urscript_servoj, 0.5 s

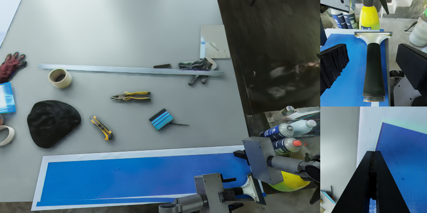R joints 141 -79 -90 -90 25 104 104, 436 -207 26, 27 18 -95, -91 -26 -31, 0. L joints 36 95 -30 -82 -30 36 -7, 297 -149 59, 10 -84 -53, -99 -12 0, 72. Camera 346 119 727, 40 0 -92, 0 -100 0
servoj([2.4524, -1.3843, -1.5716, -1.5671, 0.4423, 1.8132, 1.8166]) # right
rq_move(255) # right
servoj([0.6203, 1.6568, -0.5212, -1.4257, -0.5295, 0.6346, -0.1160]) # left
rq_move(1) # left

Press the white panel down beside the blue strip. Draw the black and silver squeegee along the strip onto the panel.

servoj([2.4506, -1.3863, -1.5774, -1.5581, 0.4380, 1.8058, 1.8139]) # right
servoj([0.6105, 1.6594, -0.4743, -1.3853, -0.5064, 0.5891, -0.1683]) # left
rq_move(20) # left
